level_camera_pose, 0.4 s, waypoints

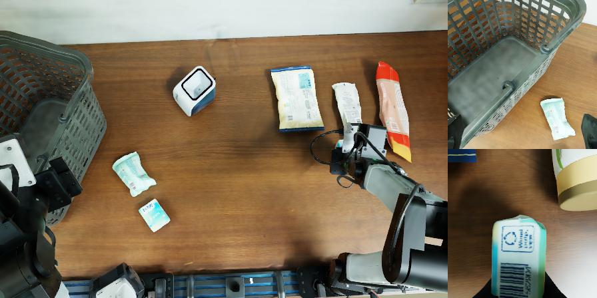R 328 887 319, 4 89 46, 100 -3 -3, 20. L -317 544 170, -32 62 71, 91 0 41, 89. Camera 919, 0 93 36, 100 0 0
R582722330504589546600497497020 L421636293468562571591500541089

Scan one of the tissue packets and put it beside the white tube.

R580723327501589546600500498000 L421636293468562571591500541091
